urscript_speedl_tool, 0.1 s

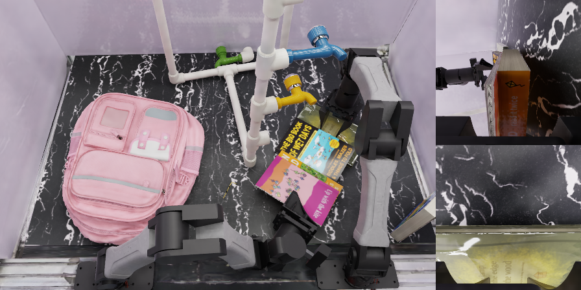R 316 924 592, -5 99 -11, 82 -2 -57, 49. L 173 904 365, 56 22 80, -17 97 -15, 30. Camera 953, -2 86 51, 100 3 0

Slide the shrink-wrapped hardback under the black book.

speedl(in_tool([0.002, 0.003, 0.000, 0.04, -0.03, 0.01]), a=5) # right
rq_move(86) # right
speedl(in_tool([-0.006, 0.000, 0.002, 0.00, 0.00, 0.00]), a=5) # left
rq_move(255) # left
